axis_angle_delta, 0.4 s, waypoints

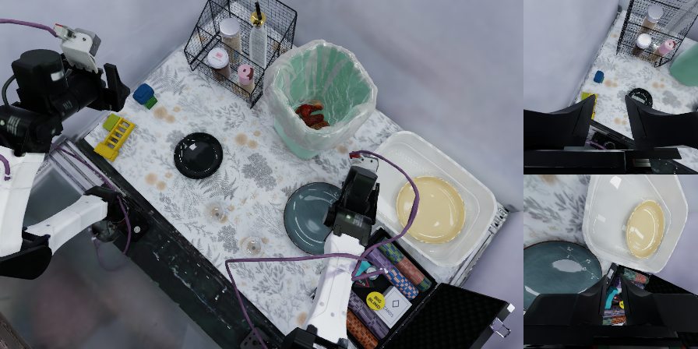R 450 -225 134, 59 -20 -78, 35 -80 48, 26. L 247 411 301, 75 33 -57, 40 -91 1, 59. Camera 188 -95 963, 18 16 -97, 66 -75 0

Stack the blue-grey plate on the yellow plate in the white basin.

right position: -9.9 12.7 -3.8; rotation: -0.88 -0.45 -0.17 19.3; gripper: 2.7
left gripper: 5.9
